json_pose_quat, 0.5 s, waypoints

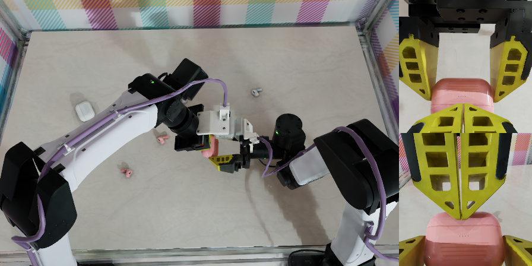R 289 -39 96, 9 99 -9, 99 -9 -4, 60. L 289 -22 128, -6 -48 -88, -100 8 3, 0. Camera -6 2 812, 42 -1 -91, -3 -100 -1
{"right": {"position": [0.289, -0.039, 0.096], "rotation": [0.465, -0.555, -0.486, -0.489], "gripper": 0.060}, "left": {"position": [0.289, -0.022, 0.128], "rotation": [0.190, 0.660, -0.710, 0.158], "gripper": 0.000}}

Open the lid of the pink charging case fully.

{"right": {"position": [0.289, -0.039, 0.104], "rotation": [0.460, -0.544, -0.493, -0.499], "gripper": 0.020}, "left": {"position": [0.290, -0.007, 0.130], "rotation": [0.190, 0.658, -0.710, 0.165]}}
